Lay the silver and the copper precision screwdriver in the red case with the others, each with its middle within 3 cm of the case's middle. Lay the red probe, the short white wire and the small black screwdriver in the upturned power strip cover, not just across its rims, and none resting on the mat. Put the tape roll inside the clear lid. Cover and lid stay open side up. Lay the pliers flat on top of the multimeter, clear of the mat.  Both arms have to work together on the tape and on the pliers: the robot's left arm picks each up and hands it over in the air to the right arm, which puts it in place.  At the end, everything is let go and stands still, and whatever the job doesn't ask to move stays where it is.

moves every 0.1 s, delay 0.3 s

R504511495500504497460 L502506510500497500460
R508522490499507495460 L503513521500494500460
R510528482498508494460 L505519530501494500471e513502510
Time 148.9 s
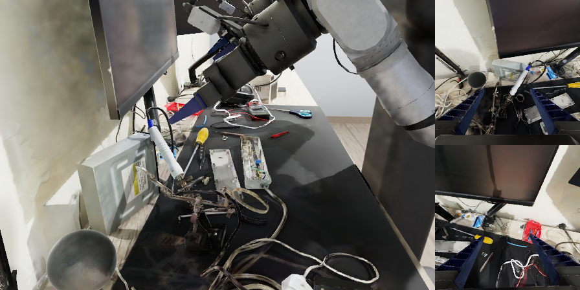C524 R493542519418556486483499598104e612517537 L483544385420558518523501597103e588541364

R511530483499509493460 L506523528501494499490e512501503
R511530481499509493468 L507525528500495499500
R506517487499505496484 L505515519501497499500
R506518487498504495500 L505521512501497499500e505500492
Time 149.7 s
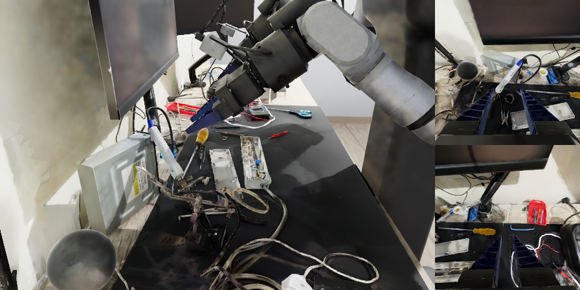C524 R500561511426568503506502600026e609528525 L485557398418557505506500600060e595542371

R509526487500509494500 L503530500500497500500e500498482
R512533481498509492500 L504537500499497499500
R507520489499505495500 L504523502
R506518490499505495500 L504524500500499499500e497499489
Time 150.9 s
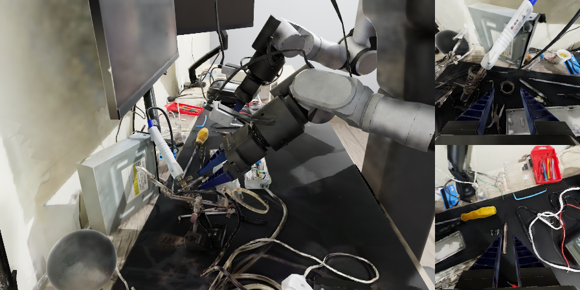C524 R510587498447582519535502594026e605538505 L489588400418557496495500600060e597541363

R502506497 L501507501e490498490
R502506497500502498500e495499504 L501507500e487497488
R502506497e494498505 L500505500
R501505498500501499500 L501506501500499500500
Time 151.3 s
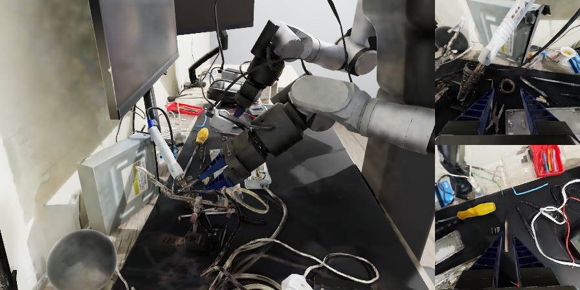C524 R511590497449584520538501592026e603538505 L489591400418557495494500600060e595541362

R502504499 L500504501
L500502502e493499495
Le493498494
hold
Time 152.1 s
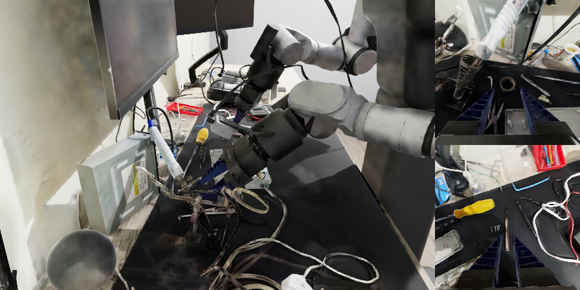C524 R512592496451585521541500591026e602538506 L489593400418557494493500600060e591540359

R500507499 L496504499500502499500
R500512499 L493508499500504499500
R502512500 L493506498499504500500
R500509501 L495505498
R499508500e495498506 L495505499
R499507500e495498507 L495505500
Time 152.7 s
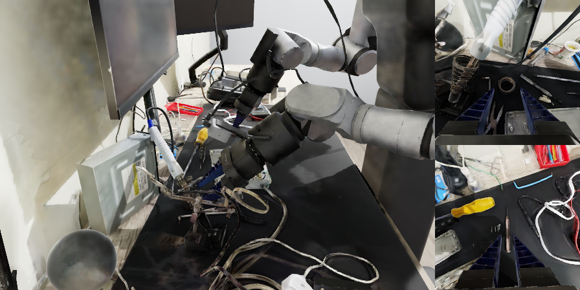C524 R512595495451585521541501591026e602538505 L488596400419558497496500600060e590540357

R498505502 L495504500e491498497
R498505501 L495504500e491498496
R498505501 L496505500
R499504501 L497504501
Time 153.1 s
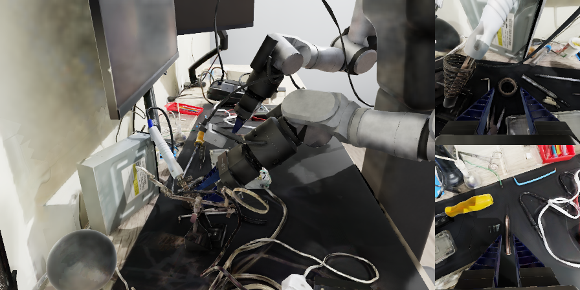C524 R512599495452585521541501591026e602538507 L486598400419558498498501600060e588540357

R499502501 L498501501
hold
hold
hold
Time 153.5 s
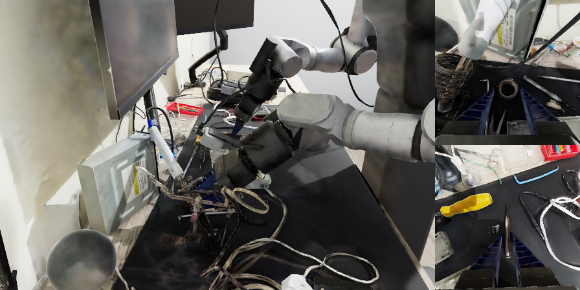C524 R511600496451585521541501591026e602538507 L484600399419558497497501600060e585539357

hold
R500501500501500499474 L500499501501500501460
R500501500501500499474 L500500501500500500460
R501501500500500499488 L501501500500500499460
R501500501500500500493 L501501500500500500460
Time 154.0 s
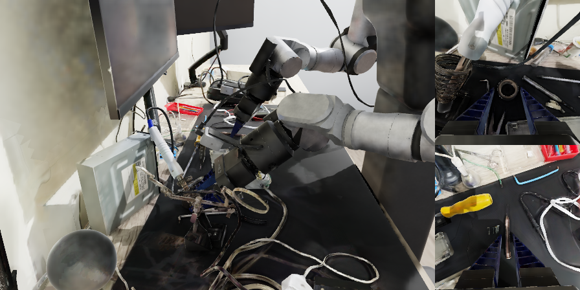C524 R511600496451585522541500591019e601538507 L484599400418558498498500600053e585539357

R501500500500500500493 L501501499500500500460
R501501500500500500493 L501501500500500500460
hold
hold
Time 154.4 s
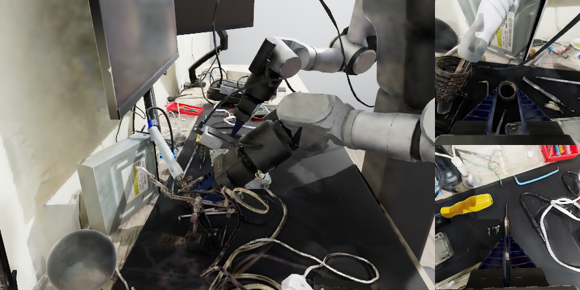C524 R511600496451585522541500591008e601538506 L484599400418557498498500600043e585539357

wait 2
R502495500 L504489500503499497490
R503489500 L506477501506499494490
R496482507 L504468508509499492490
R491479514 L504468516512499490490
R484483523501500503493 L503470521514499490490
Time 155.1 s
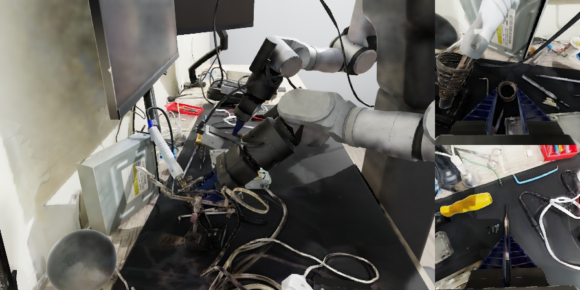C524 R512600496452585522541500591008e601538507 L486598400421561499497498600043e585539356

R481489527501500503493 L502474521513498490490
R481492531 L502476521513498489490
R479491531501500503493 L503476523513499489490
R479491531502500503493 L503477521513499490490
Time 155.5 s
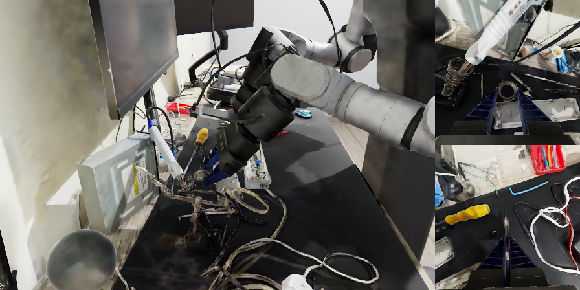C524 R508594502451585521541500591008e599536511 L490588407433574509493481598043e581537353

R481492531 L503477522513499489490
R480492530501500502493 L503478521513498489490
R480492531 L502478522513498489490
R480492530501500502493 L504480520513498488490
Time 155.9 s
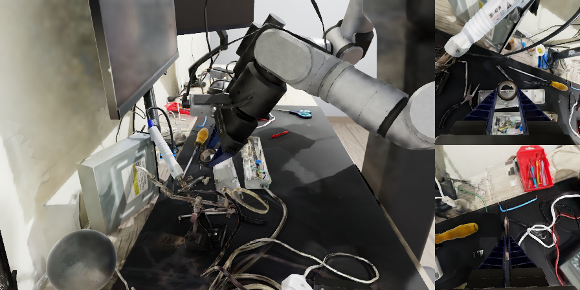C524 R501592514450583522540500591008e596533516 L494581416448582524485464592043e575537356

R479491531501501503493 L503479520513498489490
R479492530 L504480520512498489490e483493502
R478492529501500502493 L504480521513498488490e482491500
R476491529501500503493 L503481520512498488490
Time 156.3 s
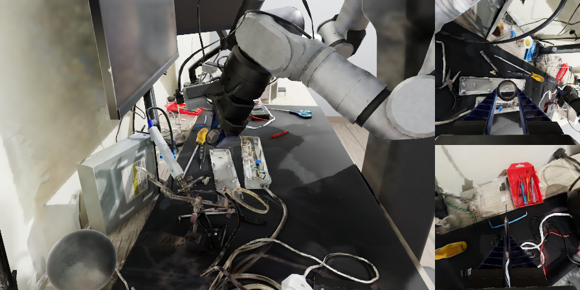C524 R494590526448582523540500591008e591529521 L497573426464584540475450583043e569536360

R476492528 L504481520512498488490
R475492526501500503493 L505480522513498488490
R473492525501500503493 L505480521513498488490e488493497
R474496524 L505481520513498489490e488492494
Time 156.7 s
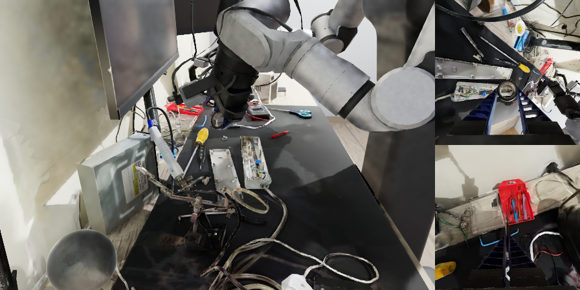C524 R485587538446581523540500592008e585526524 L501566435479581555462441572043e563533362

R476498521501501502493 L503485516510498491490
R484499515 L502488513507499493490
R490505508 L501488511507499494490
R492510504 L501489511507499494490e494496497
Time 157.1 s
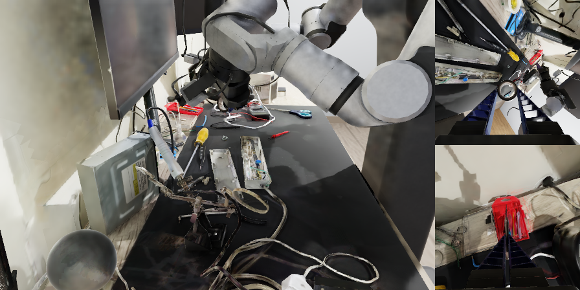C524 R475586548444579524540500592008e577521525 L504559444491572569449437559043e560532363

R494511501501499501493 L501490510506499495490e493495494
R494508501 L500493507504500496490
R495505501 L500494506503500497490
R496503500 L499494505503499498490
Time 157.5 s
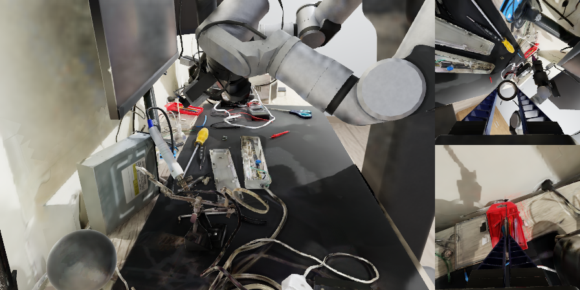C524 R472589552443579525541500591008e572519523 L506554449498564577442437551043e558531364

R497503499 L500494504503499498490
R497503499 L500494504503500498490e496496494
R497503499 L500495504503500498490e495496493
R496503499 L499496504502499499490
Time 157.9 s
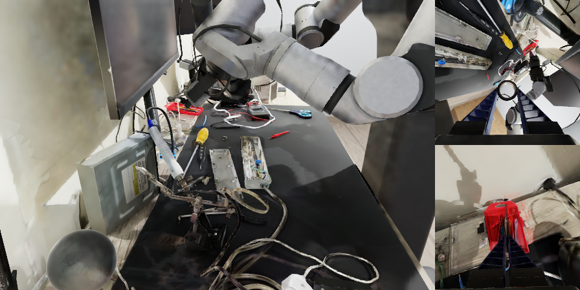C524 R471592552443578525541500591008e571519522 L507552452501561579438438548043e558530364

R496502499 L499496504
R497499499 L499497502
R497498499 L499498501
R497498499 L499498501
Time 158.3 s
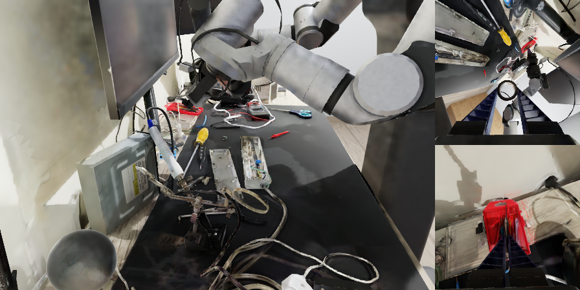C524 R471595552443578525541500591008e570519521 L507551453502558582436438545043e557530363

R497497499 L499498500
R497497499 L499498500
R498498499 L499498500
hold
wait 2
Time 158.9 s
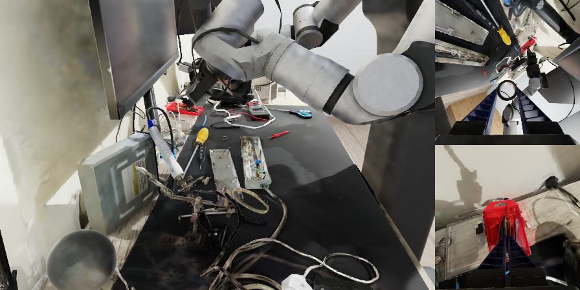C524 R470594552443578525540500591008e570519521 L507551454502557582436438545043e557530363

hold
R500499500500500500540
R501498499500500500540
R509490495498500503540
R516483492496500505529
R519483484495499507515
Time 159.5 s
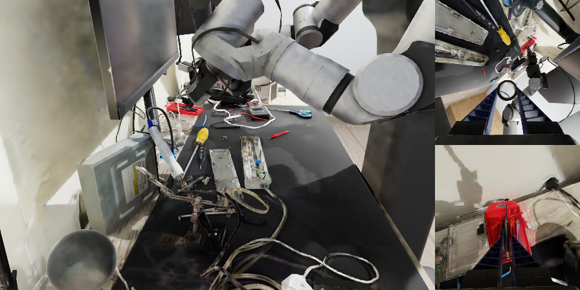C524 R470594552443578525540500592017e570519521 L507551454502557582436438545043e557530363

R517484475494499510505
R519487472493499510500
R511492483496499506500
R510493483496499506500
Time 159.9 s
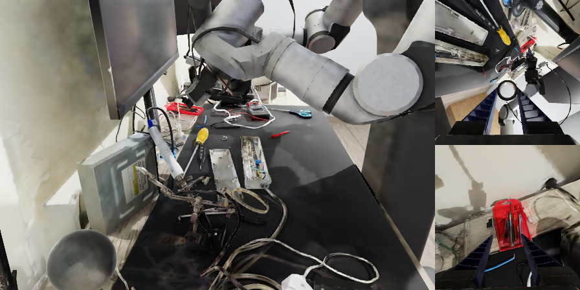C524 R474588547437574521539507592065e581523525 L507550454502557582436438545043e557530363

R513489475493499510500
R518489471492499510500
R518488472493499510500
R517487471493498511500
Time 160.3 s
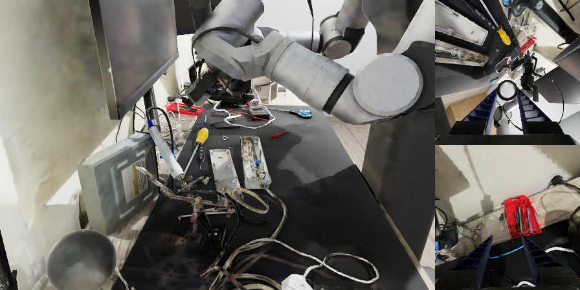C524 R480583537426566514536521591065e595528524 L507550454502557582436438545043e557530363

R518489472493498510500
R518488472493499510500
R518488471492499510500
R518489471492499510500
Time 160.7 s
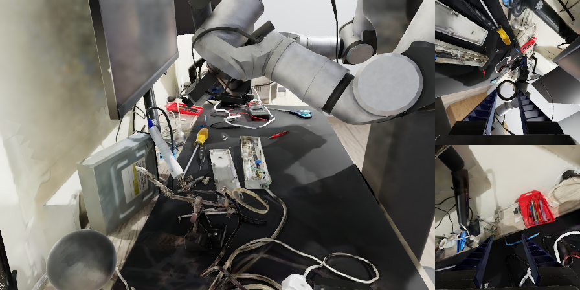C524 R487578524417555505529536589065e610531520 L507550454502557582436438545043e557530363

R518489471493499510500
R519489470493498510500
R519489470492498510500
R518490471492499510500
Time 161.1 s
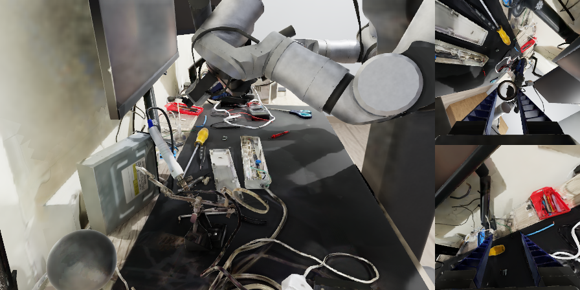C524 R494572512409541499521549585065e623532514 L507550454502557582436438545043e557530363

R518490470493499510500
R518490470493498509500
R517491470492498510500
R516491470492498511500
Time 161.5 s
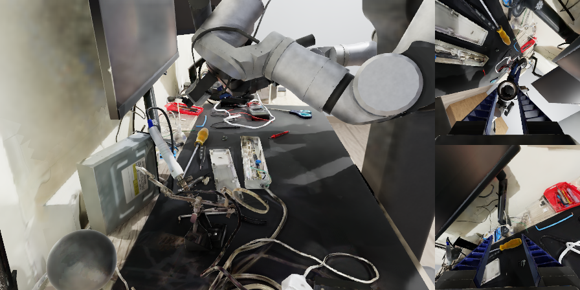C524 R500566500403525493510560579065e633530509 L507550454502557582436438545043e557530363

R515496473493498508500
R514495472493498509500
R514494469492498511500
R511498474493499508500
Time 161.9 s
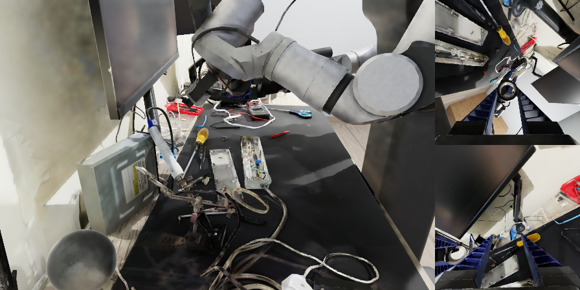C524 R507561487401507489497569572065e638528507 L507550454502557582436438545043e557530363

R508497473493499509500
R509494469491498513500e485510495
R507498476493498509500e486508498
R506500475494498508500
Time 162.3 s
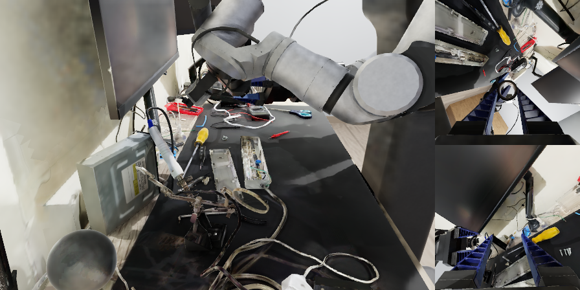C524 R511557476401491487485575564065e638529505 L507550454502557582436438545043e557530363

R507496469491498512500
R505500476494498508500
R496498481496499506500
R490492482495499507500
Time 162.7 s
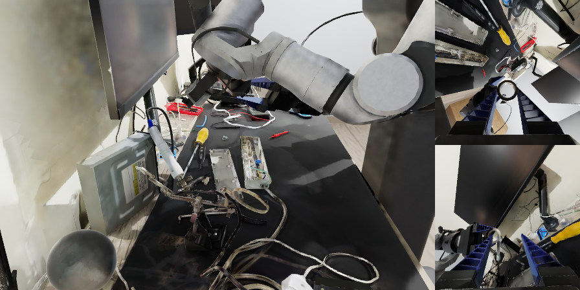C524 R514554465405472487470578555065e632533502 L507550454502557582436438545043e557530363

R490492481495498507500e475509492
R493495487497499505500e480506497
R491497492
R490497497
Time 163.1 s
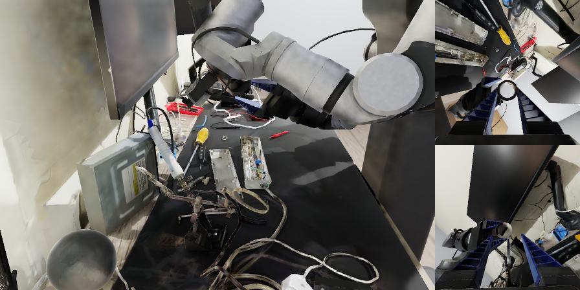C524 R513552457408462488461578549065e625537496 L507550454502557582436438545043e557530363

R491497499
R492497499
R493497500e492500506
R493498500e492500508
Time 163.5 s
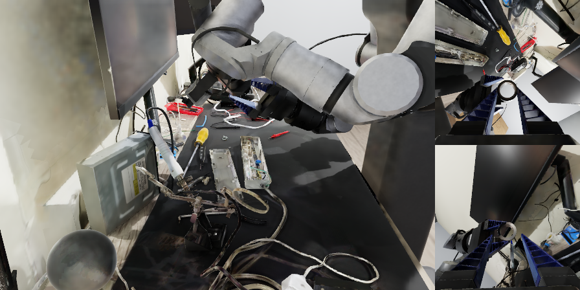C524 R510550453410457488457578546065e619539495 L507550454502557582436438545043e557530363

R494497498
R494498499
R496499500
hold
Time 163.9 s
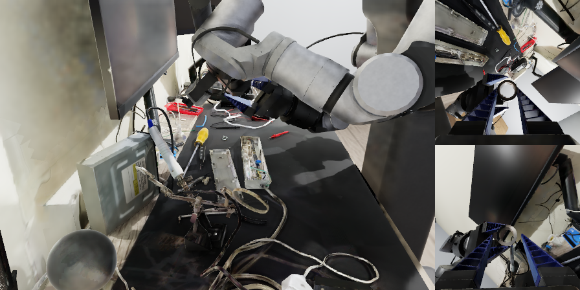C524 R507549453410457489457578546065e616539496 L507550454502557582436438545043e557530363

hold
hold
hold
R500501500500500499460
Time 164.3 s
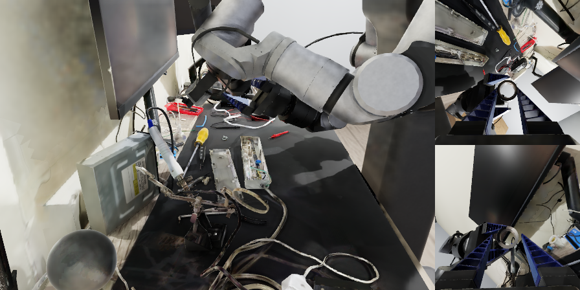C524 R506548453410457489457578546065e616540496 L507550454502557582436438545043e557530363

R500501500500500500460
R501501501500500500460
R501501500500500500460
R501501500500500500460
R501500500500500500460
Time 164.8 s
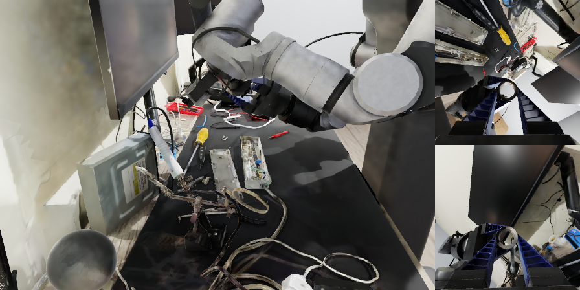C524 R505548453410457489457578546043e615540496 L507550454502557582436438545043e557530363

hold
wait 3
L499500499500500499516
L499499498500500499516
L500494491500500500513
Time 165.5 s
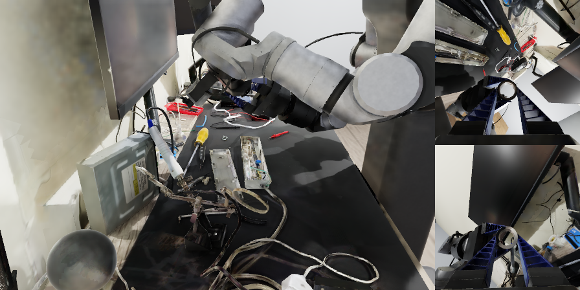C524 R505548453410458489457578546043e616540496 L507550454502557582436438545043e557530363

L502491485
R509506504501500499490 L504501479494502504500
R518513507502500498490e507496513 L506512477489503507500e500495482
R506518517507501493490e508494521 L508515481488503507500
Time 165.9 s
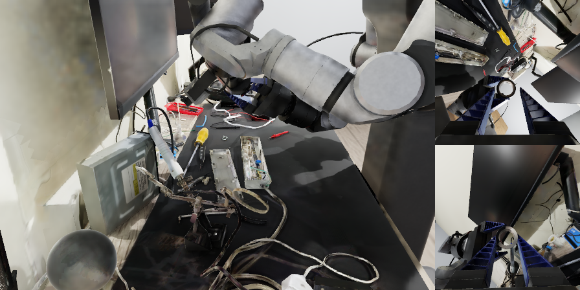C524 R506548453410458489458578546043e616539497 L507549451502557582436438545057e557529361

R490517523510501490490 L508517484488503506500
R488509522507501493490 L508513489492503504500
R487510521508501492490 L507513488492502504500
R484514525510501490490 L507516485490503506500
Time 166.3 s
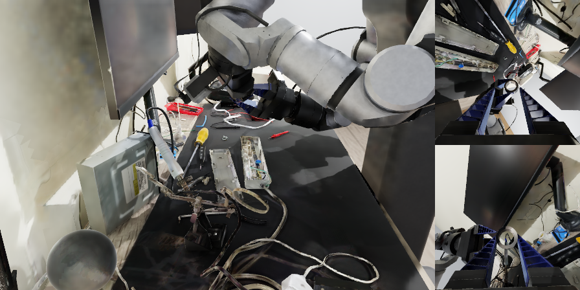C524 R508554458407465486463577552043e619538502 L507553442497569572443439556057e557527355

R487510523508502492490 L507513489492503505500
R488510522508502492490 L507513489491503505500
R485514525509501490490 L508516485489503506500
R487510523508501492490 L508513488492502504500
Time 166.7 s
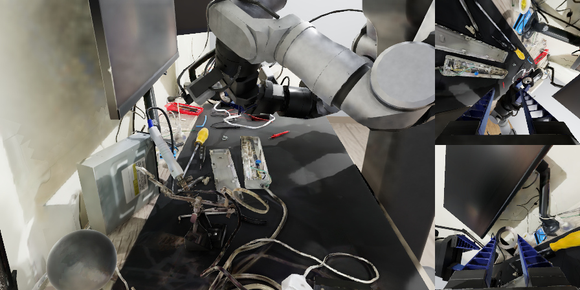C524 R503559468404479484474573563043e621535509 L509558437493577563450443565057e558527352

R487510522508502492490 L508513489492502504500
R485514526510502490490 L507516486490503505500
R487509523507501493490 L508514488492503504500
R487509522507501492490 L508514488491502504500
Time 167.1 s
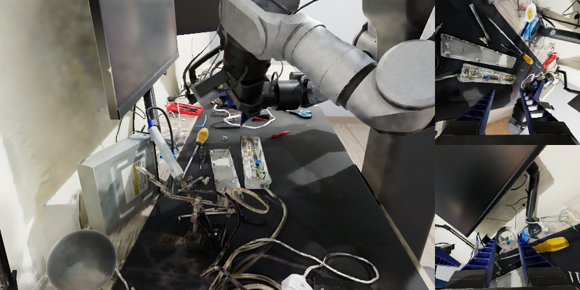C524 R498564476402492484483568571043e622533512 L510563432488583554456447572057e559526350

R484514525510502490490 L508516486489503506500
R487508523507502493490 L508513489492503504500
R487509523507502492490 L508513488492502504500
R484512526510502490490 L507516485490502506500e501496491
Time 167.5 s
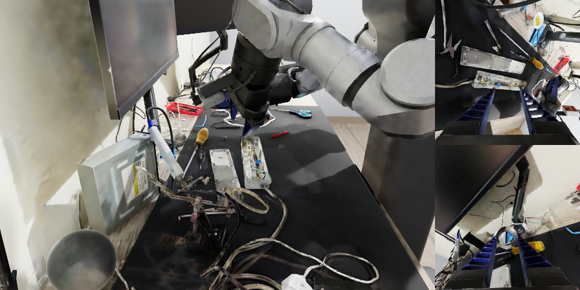C524 R492571487402510486494558582043e622534511 L511569425480589541463455581057e560526347

R486508522508502493490 L509514489492503504500e500495492
R486509523508502493490 L507513489491503504500
R484515525509501490490 L506514486490503505500
R486510522507501492490 L507512489492503504500
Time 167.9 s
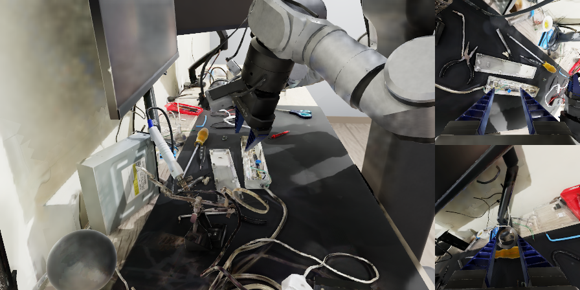C524 R487576496404524490503547588043e618537506 L513574420474592529468463587057e561525345

R486510522508502492490 L508514488491502504500
R485514525510502490490 L508516485490502505500
R486510520507502493490e478498509 L509514488492502504500
R487511520507502492490e477496512 L509514488491502504500
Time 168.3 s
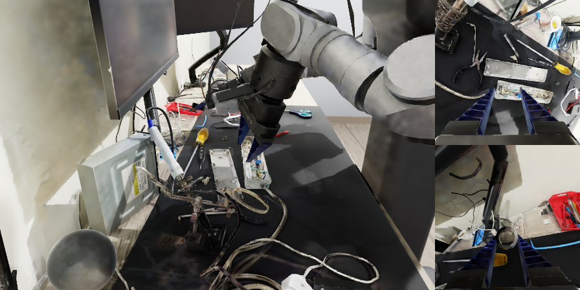C524 R481581506407537496509533594043e611538504 L513579414466592518474472592057e562525343

R486516524510500489490 L508516485489503505500e500499498
R486510520508501492490 L509515489492502503500e499498498
R486511519507501493490 L506512489493502503500
R485515515506501493490 L505512489492502504500
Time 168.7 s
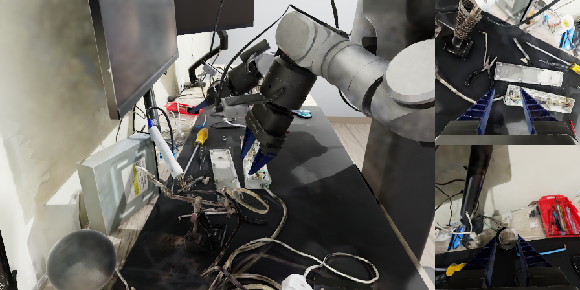C524 R476587516413550504515519597043e601538506 L515584408458591507478483596057e564526343

R485513515506501494490 L506512489492501503500
R488511511504501495490 L507511492494501501500
R493506507502501497490 L505507494497501500500
R494506504e490495505 L505506496498500500500
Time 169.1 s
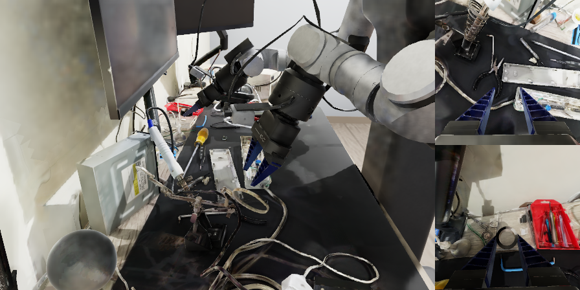C524 R470592524419558511517506598043e590536507 L516588404452588498481492598057e564526343

R493508503501500499490e489494505 L504505496497500501500
R492506501 L505506496
R494504500500500499490 L505505496498501500500
R495504501 L504505497
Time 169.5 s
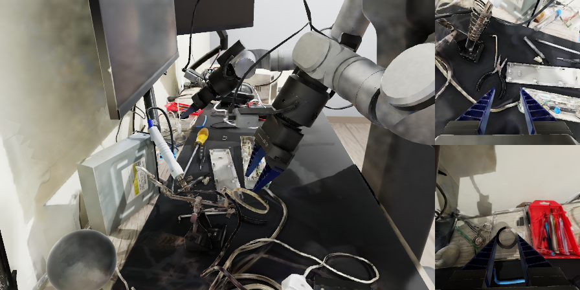C524 R466595527421560513519503598043e584534508 L516590402449586494482496598057e565527343

R495504500500500499490 L504505498498500500500
R495504500 L503504497
R494503500501500499490 L504504497498500499500
R496503500 L504504497
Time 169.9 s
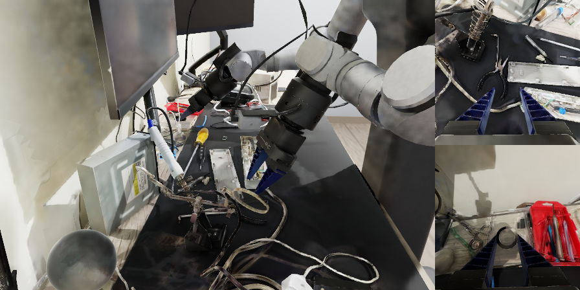C524 R464597527422561514518502598043e581533508 L517591401448585493483498599057e565527343

R498501498 L503503498
R500501497 L503502499e497498499
R500501498 L503502499
R500501498 L502502499
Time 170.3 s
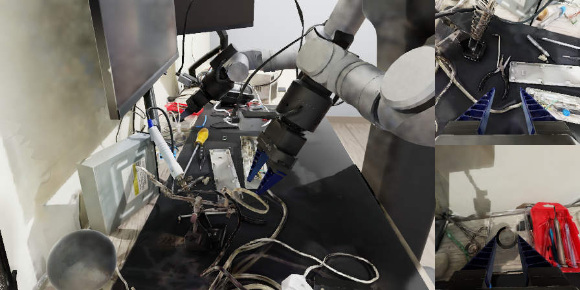C524 R462598528422561515518500598043e578532508 L517592400448585491483499598057e566527343

R500501498 L502502499
R500501498 L502501500
L502501500
hold
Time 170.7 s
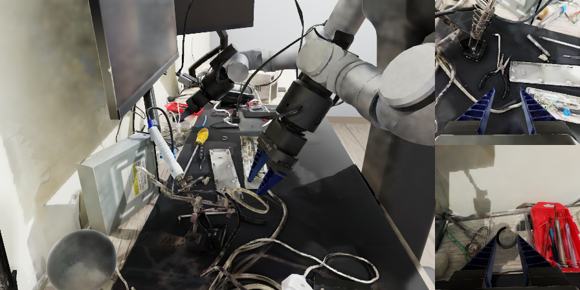C524 R463598528423562515518500598043e578532508 L517592400448585491483500598057e565527343

hold
hold
hold
L500502500500501501466
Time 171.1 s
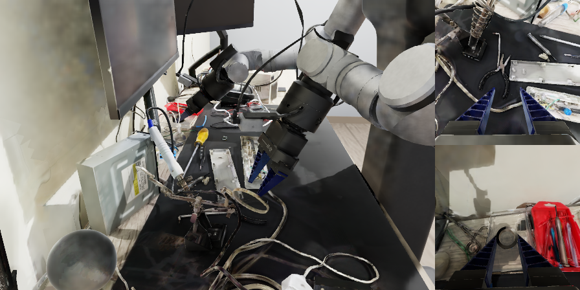C524 R463598528423562514518500598043e578532508 L518593400448585491483500599058e565527343

L500505499500501501466
L501507499500501500480
L502507499
L501506499
L501505499500501500500
